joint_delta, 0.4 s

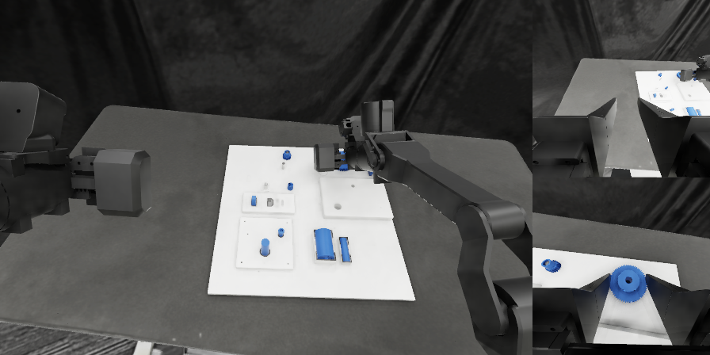R joints 10 144 117 -18 0 0, 637 -133 38, 70 12 -71, 18 -98 0, 51. L joints 0 69 73 -44 0 -1, 351 249 283, 77 0 -63, 1 -100 1, 30. Camera 143 35 547, 62 3 -78, 8 -100 2

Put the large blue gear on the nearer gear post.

R500504493510500500474 L500500500500500500499
